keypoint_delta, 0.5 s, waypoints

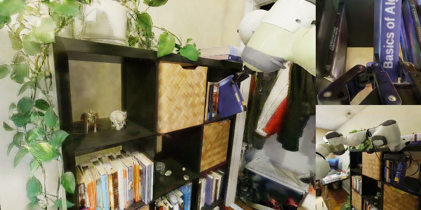R 473 37 992, -43 71 56, -80 -1 -60, 25. Camera -103, 1 19 98, 100 -3 0

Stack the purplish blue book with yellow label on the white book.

R583392447488551389528542422
